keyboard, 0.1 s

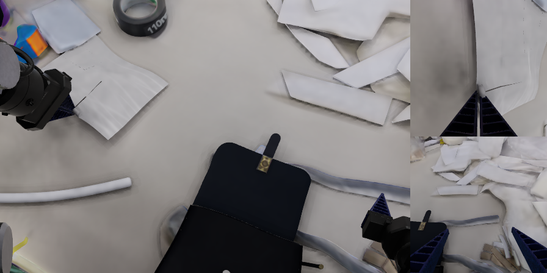R 308 656 161, 23 61 76, 96 2 -30, 103. L -270 840 408, 21 94 26, 60 -34 73, 6. Camera 879, 0 92 39, 100 0 0

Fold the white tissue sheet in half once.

L> a6 r9 s11 x6
